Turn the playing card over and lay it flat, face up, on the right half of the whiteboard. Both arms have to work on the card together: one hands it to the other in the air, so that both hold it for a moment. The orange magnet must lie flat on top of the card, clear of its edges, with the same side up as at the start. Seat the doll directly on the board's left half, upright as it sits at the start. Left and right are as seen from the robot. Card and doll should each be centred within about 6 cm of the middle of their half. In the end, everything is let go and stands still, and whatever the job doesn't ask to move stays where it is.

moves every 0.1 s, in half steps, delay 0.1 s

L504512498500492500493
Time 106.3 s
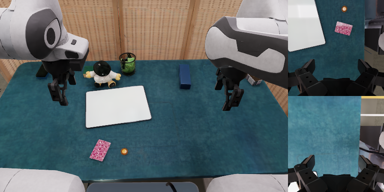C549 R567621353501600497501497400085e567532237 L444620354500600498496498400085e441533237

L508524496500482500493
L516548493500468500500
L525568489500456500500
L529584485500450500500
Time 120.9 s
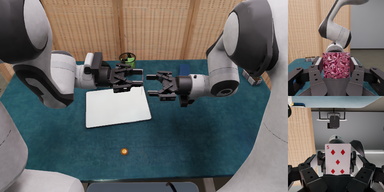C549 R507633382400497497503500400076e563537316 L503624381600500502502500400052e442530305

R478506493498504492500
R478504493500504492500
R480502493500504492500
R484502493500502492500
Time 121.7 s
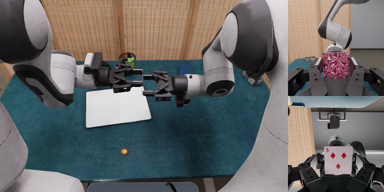C549 R503633382400497497503501400076e561537315 L503624381600500502502500400052e442530305

R494504494498502492460
R494504494498502492461
R496500494498502494471
R496498496500502496481 L504500496
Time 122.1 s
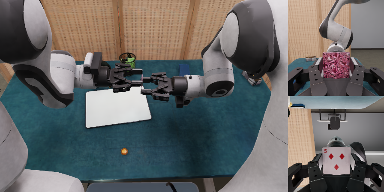C549 R503633382400498498502500400053e561537315 L503624382600500502502500400052e442530305

R496498496500502498482 L504500496
R496498498500500498482 L504500498
R496498498500500500482
R496498498
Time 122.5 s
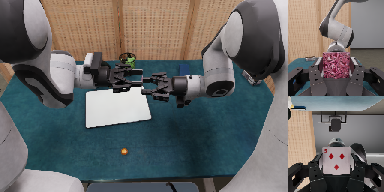C549 R503633381400501499501500400052e562536313 L503624381600500502502500400052e442530305

R496498498
R496498498
R496498498
R496498500
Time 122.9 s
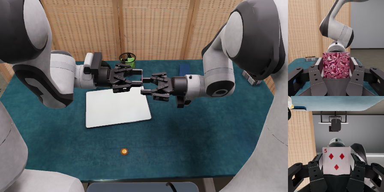C549 R503634381400501499501500400052e562535313 L503624381600500502502500400052e442530305

R496498500
R496498500
R496498500
R496498500
R496498500
R496498500
R496498500
R496498500
R496498500
R496498500
R496498500
R496498500
R496498500 L502498500500500500533
R496498500 L500500500500500500533
R496498500 L498500500500500500532
R506500500 L494500502502498500522
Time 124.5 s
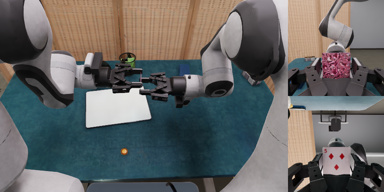C549 R501633381400500498502500400052e561535313 L503624381600500501501500400067e442530305

R524508509500500496490 L466500504502498500513
R535514514500500492490 L440500507
R533520516501500476490 L425504519501498514500
R527526515504496460490 L417506526503500530500
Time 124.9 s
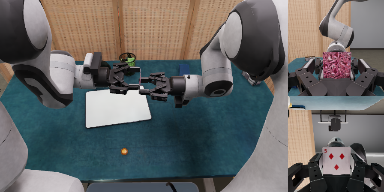C549 R501633381400501499501500400052e561535312 L501624381600501502502500400085e442530305

R517526517504494450490 L422508539502502544500
R509520518504492444490 L432504547504502552500
R503520518505492442490 L440500551503502556500
R501524518505494442490 L442500551503500558500
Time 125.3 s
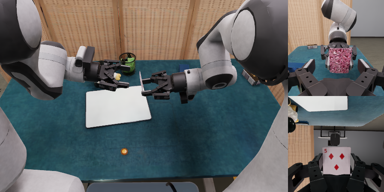C549 R503638383403523498503502400052e562532307 L492627386598519501501499400085e440529303

R501528518504494444490 L444502552503500560500
R501532518504494444490 L446504552505502560500
R501534520504494444490 L444506554505502560500
R503534522505494442490 L441506555505502560500
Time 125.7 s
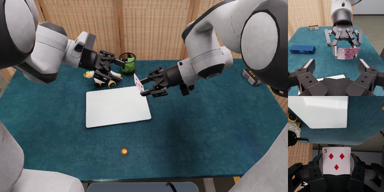C549 R502641385413549496506503400052e561529300 L485629394589546500500500400085e441528298

R503532524505496442490 L439508557503500560500
R503532524505496442490 L437508559503500560500
R503530526504496444490 L435506563505500560500
R503532526504496444490 L433506567505500558500
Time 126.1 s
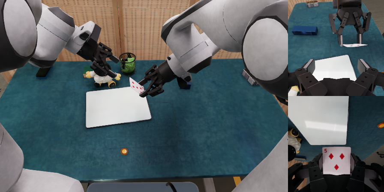C549 R502645387430571495510503401052e559529297 L478631401572570499498500400085e442528298

R505532528504496444490 L429510575505500558500
R505534530506496444490 L424514581503500558500
R503534532506496448490 L420518589504500554500
R503536532506498452490 L418520594504500550500
